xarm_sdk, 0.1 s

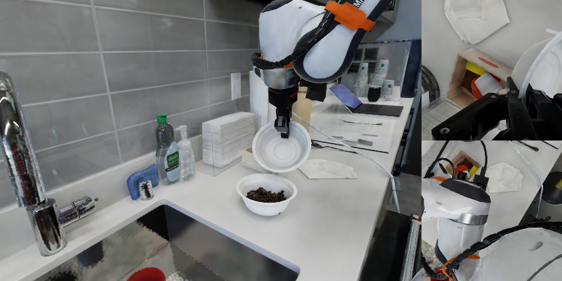R 399 -184 169, 9 -41 -91, -26 87 -42, 7. Camera 100 450 385, 65 -69 -32, -74 -67 -5
arm.set_servo_cartesian([398.8, -184.3, 169.1, -155.3, -1.4, -164.1])
arm.set_gripper_position(64)

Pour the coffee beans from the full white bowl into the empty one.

arm.set_servo_cartesian([374.0, -195.5, 153.1, -169.2, -0.1, -162.4])
arm.set_gripper_position(69)
